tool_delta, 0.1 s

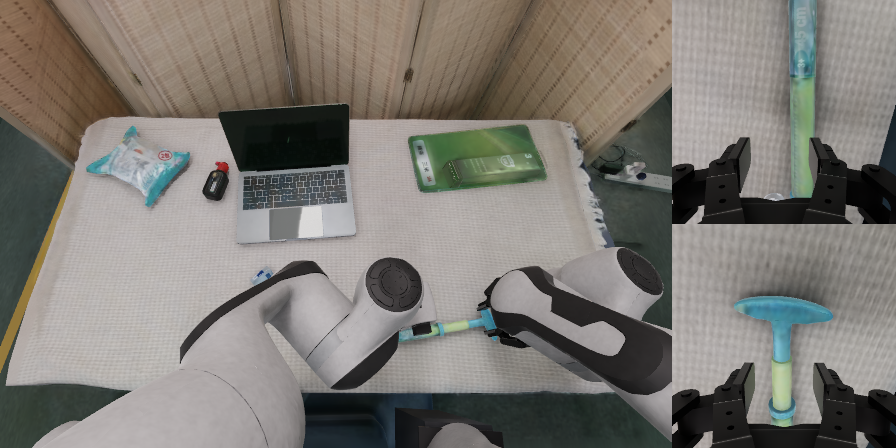R 316 773 120, -24 97 -4, 16 0 -99, 42. L 65 746 105, 0 100 0, 13 0 -99, 41. Camera 855, -1 92 40, 100 1 0

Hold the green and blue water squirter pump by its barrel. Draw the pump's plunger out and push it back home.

R501499500500500500501 L517507512500501499501
